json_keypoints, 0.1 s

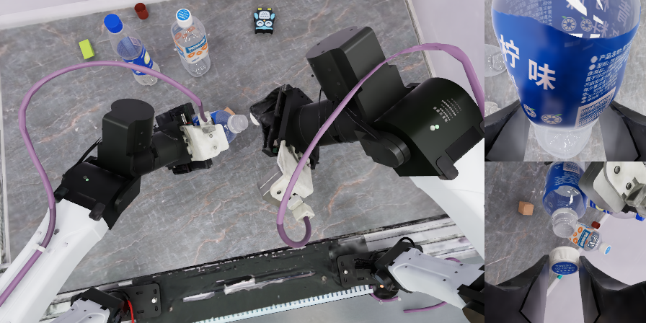R 298 -55 285, 13 68 -72, 38 64 67, 29. L 326 65 154, 38 -67 -63, -92 -19 -34, 63. Camera 145 -5 753, 19 -2 -98, -14 -99 0
{"right": {"points": [282.4, -137.0, 371.7, 288.2, -71.2, 268.5, 306.9, -39.6, 301.6]}, "left": {"points": [281.1, 146.3, 230.0, 288.3, 57.4, 139.7, 364.3, 73.3, 167.9]}}

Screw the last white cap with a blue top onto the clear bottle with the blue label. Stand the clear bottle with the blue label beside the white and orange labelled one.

{"right": {"points": [281.9, -136.9, 372.0, 293.0, -61.0, 279.2, 300.6, -48.1, 292.9]}, "left": {"points": [281.1, 145.9, 229.6, 307.5, 60.3, 147.1, 346.4, 68.6, 161.8]}}
